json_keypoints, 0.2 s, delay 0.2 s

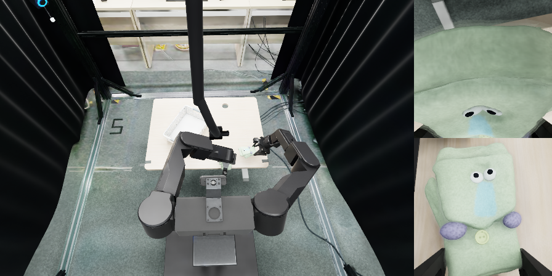R 472 -295 62, 0 61 -80, 100 -2 -1, 57. L 430 -114 38, 36 -7 -93, 21 98 0, 63. Camera -166 32 1279, 52 -2 -85, -3 -100 0
{"right": {"points": [471.5, -367.6, 157.6, 433.4, -294.1, 62.5, 510.4, -295.5, 61.8]}, "left": {"points": [387.5, -105.7, 149.7, 438.9, -73.7, 38.2, 421.9, -154.5, 37.8]}}

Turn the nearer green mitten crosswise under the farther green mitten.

{"right": {"points": [471.5, -367.6, 157.6, 441.9, -294.3, 62.5, 502.0, -295.4, 61.9]}, "left": {"points": [397.2, -94.5, 154.5, 448.4, -89.5, 42.0, 420.1, -142.0, 42.6]}}
